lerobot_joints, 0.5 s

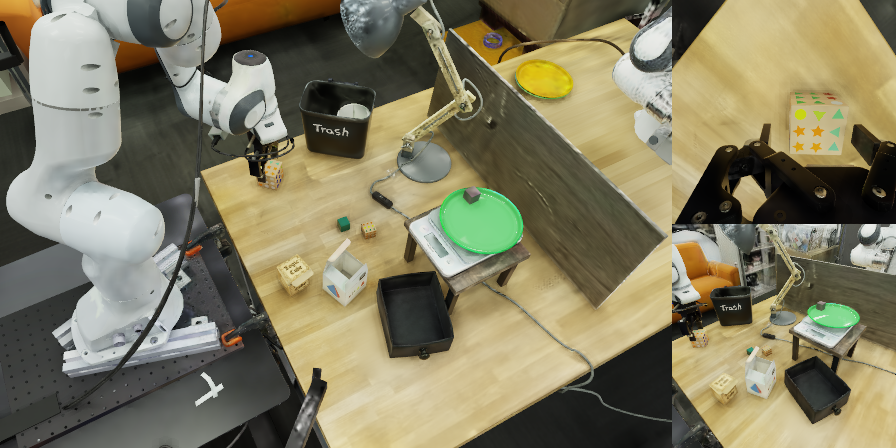R joints 40 27 -5 -139 4 164 77, 390 267 57, -1 -2 -100, 72 69 -2, 84. Camera 110 -613 1103, 27 50 -82, 88 -48 0
{"j1.pos": 40.0, "j2.pos": 26.6, "j3.pos": -4.5, "j4.pos": -139.1, "j5.pos": 4.2, "j6.pos": 164.4, "j7.pos": 76.6, "grip.pos": 95}

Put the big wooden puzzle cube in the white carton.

{"j1.pos": 38.8, "j2.pos": 26.8, "j3.pos": -3.3, "j4.pos": -139.1, "j5.pos": 4.5, "j6.pos": 165.6, "j7.pos": 76.5, "grip.pos": 95}
